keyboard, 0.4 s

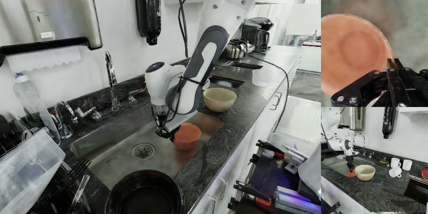R 38 495 596, 17 98 11, -82 21 -54, 4. Camera 570, -1 49 87, 100 3 0

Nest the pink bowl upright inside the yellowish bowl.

> r90 x4
